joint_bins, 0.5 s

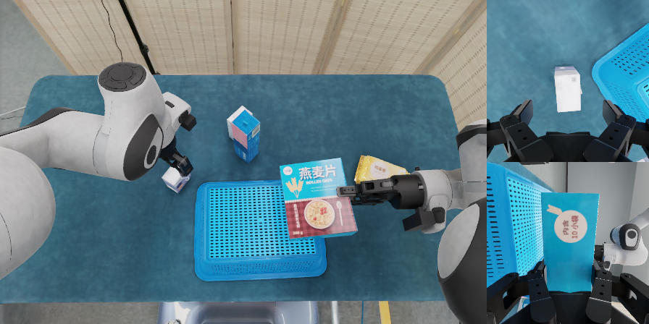R joints 6 23 -41 -134 63 71 62, 385 -248 202, 0 99 -13, -1 13 99, 48. L joints -12 6 1 -135 1 139 -20, 490 153 147, -2 1 -100, -59 -80 1, 85. Camera 209 -27 830, 38 0 -92, -1 -100 0

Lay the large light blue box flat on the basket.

122 142 135 118 125 128 109 143 128 128 128 128 128 128 128 254
